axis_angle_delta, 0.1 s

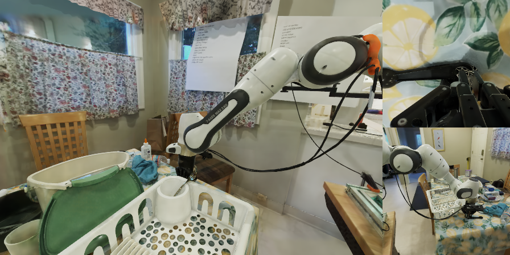R 711 -21 26, 0 9 -100, -89 46 4, 13. Camera 456 522 476, 38 -89 -26, -91 -41 4

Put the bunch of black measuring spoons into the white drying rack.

position: 0.4 0.1 -0.6; rotation: 0.09 0.53 -0.84 0.1; gripper: 0.0
